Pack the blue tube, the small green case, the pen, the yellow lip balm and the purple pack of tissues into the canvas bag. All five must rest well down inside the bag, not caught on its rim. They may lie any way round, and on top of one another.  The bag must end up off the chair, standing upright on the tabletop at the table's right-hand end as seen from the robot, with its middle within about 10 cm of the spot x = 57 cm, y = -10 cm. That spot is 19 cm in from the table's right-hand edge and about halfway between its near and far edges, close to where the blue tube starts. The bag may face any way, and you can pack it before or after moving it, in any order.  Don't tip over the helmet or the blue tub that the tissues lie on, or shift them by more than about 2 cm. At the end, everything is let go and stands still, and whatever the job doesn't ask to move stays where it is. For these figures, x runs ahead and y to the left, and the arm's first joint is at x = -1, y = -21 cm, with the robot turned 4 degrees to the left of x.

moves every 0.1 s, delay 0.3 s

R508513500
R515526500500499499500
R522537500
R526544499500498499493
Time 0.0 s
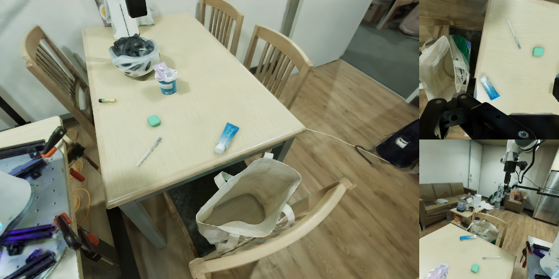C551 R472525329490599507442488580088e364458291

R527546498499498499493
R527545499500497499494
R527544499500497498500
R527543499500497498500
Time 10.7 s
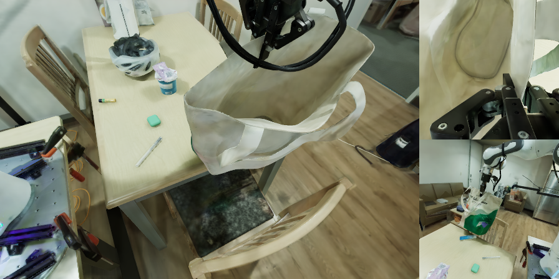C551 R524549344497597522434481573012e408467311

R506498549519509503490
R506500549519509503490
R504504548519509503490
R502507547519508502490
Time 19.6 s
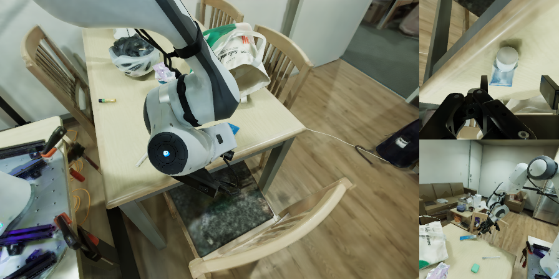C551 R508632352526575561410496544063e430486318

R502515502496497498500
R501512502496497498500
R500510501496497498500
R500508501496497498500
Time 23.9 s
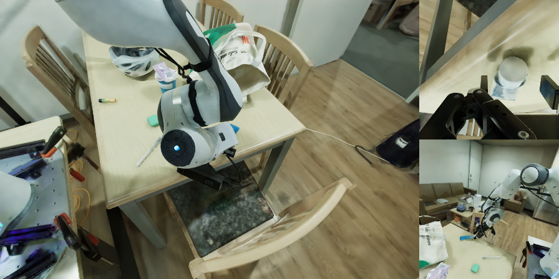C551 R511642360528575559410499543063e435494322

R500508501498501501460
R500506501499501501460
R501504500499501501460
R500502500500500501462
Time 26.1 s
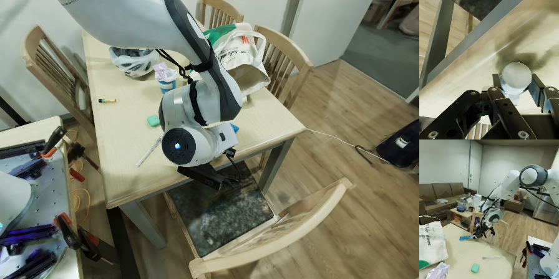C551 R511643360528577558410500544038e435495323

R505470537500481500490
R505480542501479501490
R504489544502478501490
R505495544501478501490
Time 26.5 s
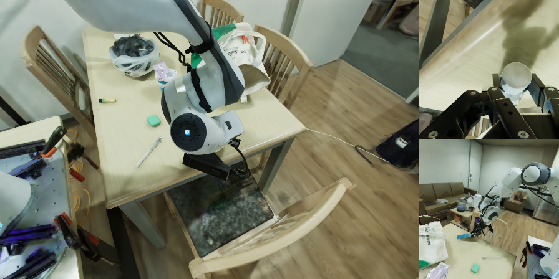C551 R514637365524577559407501536038e434493324

R506500544502479502490
R506502545502481502490
R506503544503483502490
R504503544504488501490
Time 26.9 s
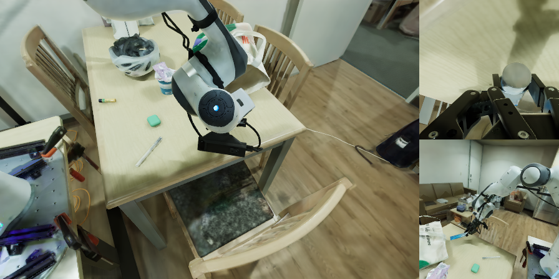C551 R516632380511577563401501516038e433495328

R503502544506492501490
R501501544507495501466
R500499546508496501475
R500498547508497501483
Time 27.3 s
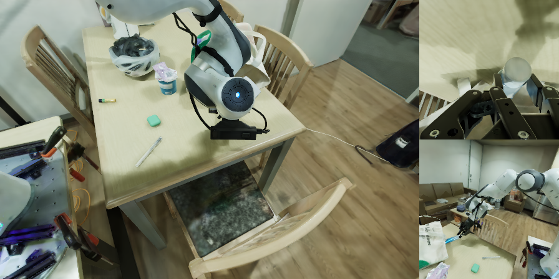C551 R518633394502575566400502501030e436502332

R500500500500500500490
R500500500500500500500
R501498492
R499496495
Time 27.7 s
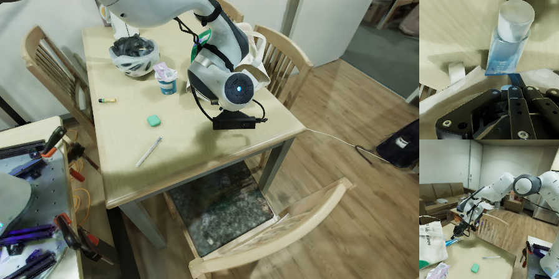C551 R518634407500572570400502497000e437507335

R499496496
R499496496
R500494481499500501540
R501491467498501502540
R501489457497501502540
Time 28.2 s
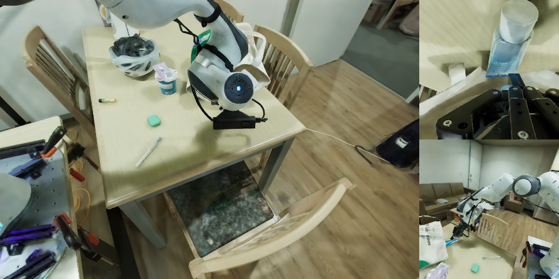C551 R519634407500572569400503497000e437508335

R498487451497501503540
R493485452497500504540
R489484458497499504534
R487485464498499504525
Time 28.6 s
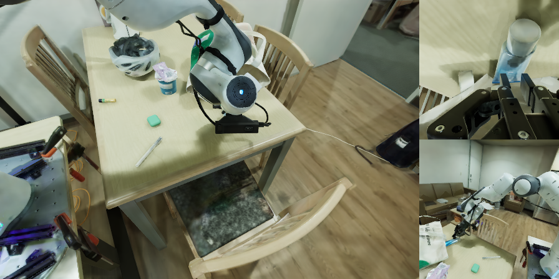C551 R522635401502574567400503500024e437507334

R485486474499499504517
R484493485499498504509
R484498493500498504500
R485501497500498504500
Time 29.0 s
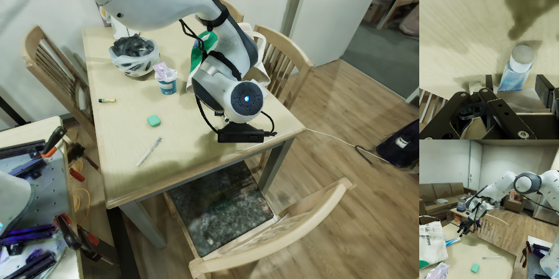C551 R524634389503576565400503502057e438504331

R486503499500498503500
R488505500500498503500
R489506501500498503500
R491507501500498503500
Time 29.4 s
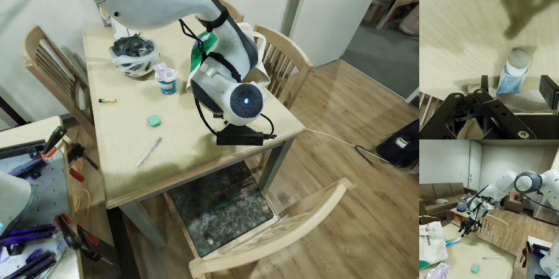C551 R523634387503576565400502502062e437503330

R493505501
R495503501
R496500500
R497499500
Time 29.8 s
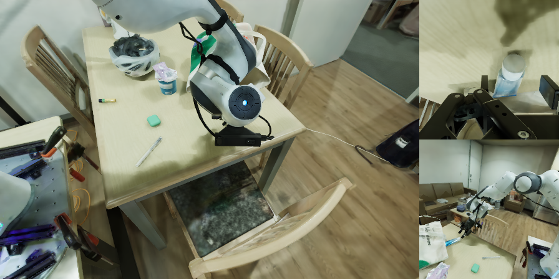C551 R521636388501577564400501501062e438504330

R497498500
R497498500
R496498500
R497498500
R498498500
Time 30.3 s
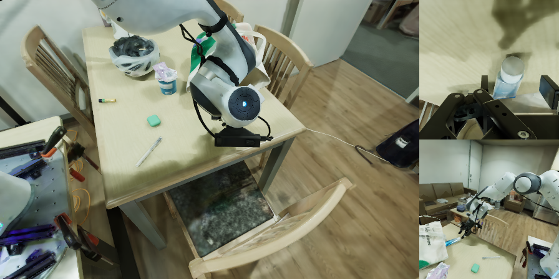C551 R521637388501577564400500501062e438505330

R499498499
hold
hold
hold
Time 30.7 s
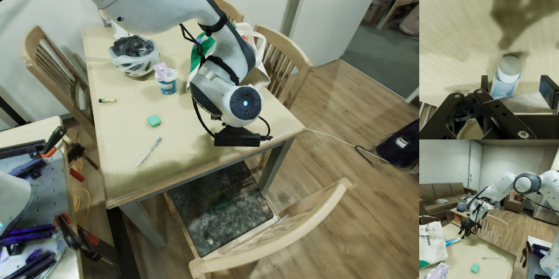C551 R520637388499577564400499500062e438505330

hold
hold
hold
hold
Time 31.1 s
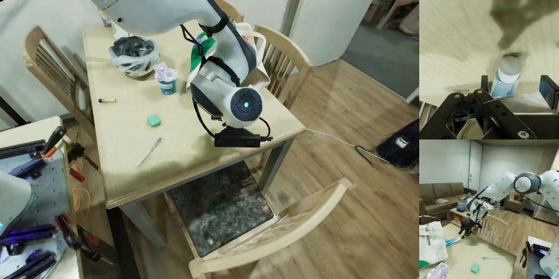C551 R520637388499576565400499500062e438505330

hold
R500504504
R500509509499501499500
R500513512
R501517512
R504519510
R505517507498502498500
R506517507499502498500
R507516507499502498500
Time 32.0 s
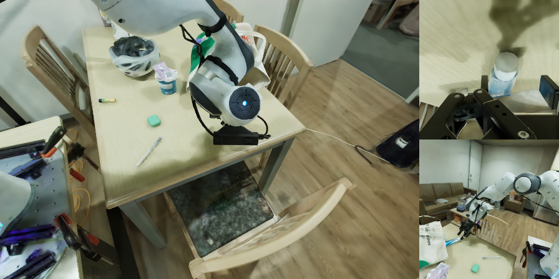C551 R518638391498576565400498499062e438505330

R507516507499503498500
R507516508499503498500
R507515507498503498500
R507513506499503498500
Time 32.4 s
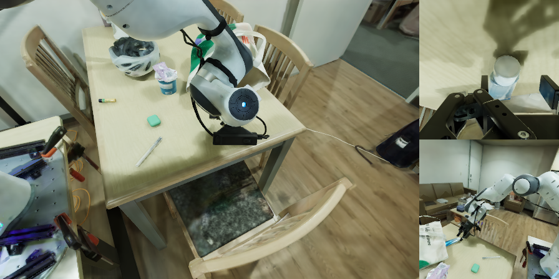C551 R518640393498576565400498499062e439508331

R506511504499503498500
R506509503499503498500
R506509502499503498500
R506508502499503498460
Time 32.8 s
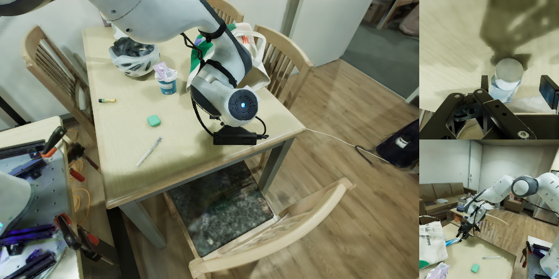C551 R518642394498576565400498498062e439509332

R504508502499502498460
R503506501499501499460
R502504500499500499460
R501501499500500499460
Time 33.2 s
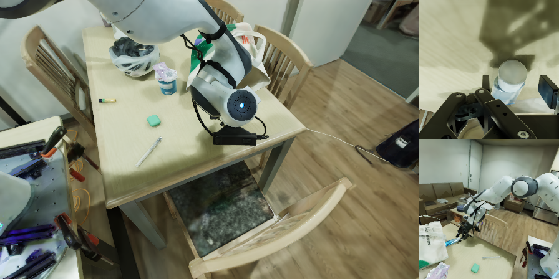C551 R519643394500576565400499501055e440510332

R501500499500500499461
R501500499500500499462
R500500499499499500462
R500500498
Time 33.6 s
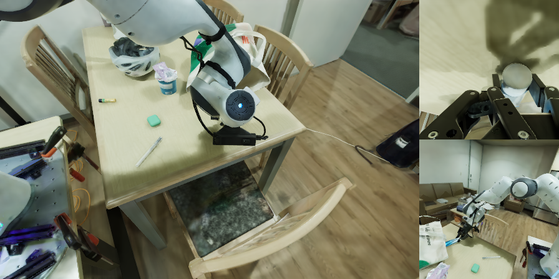C551 R520644395501576564400500502038e440511333

hold
hold
hold
hold
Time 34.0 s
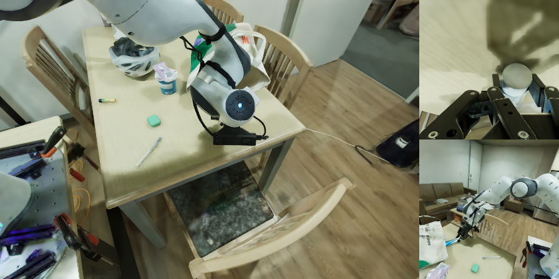C551 R520644395501577564400500501038e440511333

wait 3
R499482503
R498463507
R498461522504500500490
R495462536507499500490
